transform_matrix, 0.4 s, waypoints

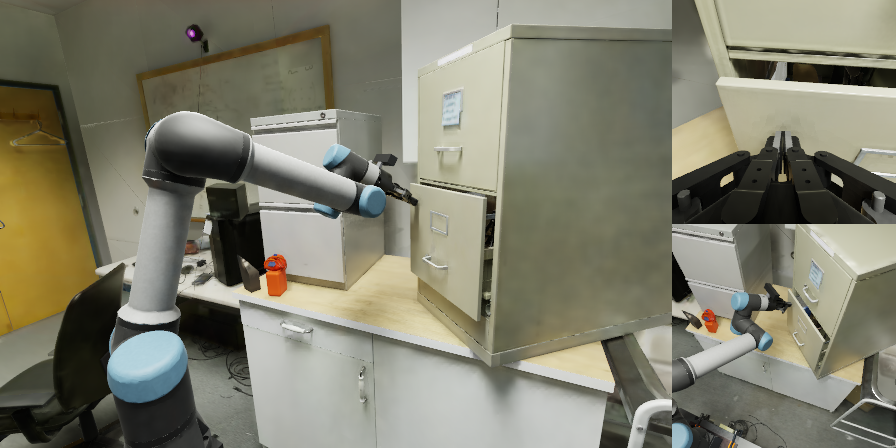R 728 -207 384, 68 -52 -52, -61 -79 1, 1. Camera -228 -553 563, 81 53 -23, 54 -84 -6
matrix: 0.417 -0.607 0.676 0.728 -0.312 -0.795 -0.521 -0.207 0.853 0.006 -0.521 0.384; gripper: 0.001

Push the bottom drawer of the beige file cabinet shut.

matrix: 0.406 -0.604 0.686 0.747 -0.302 -0.797 -0.524 -0.222 0.863 0.006 -0.505 0.386; gripper: 0.000
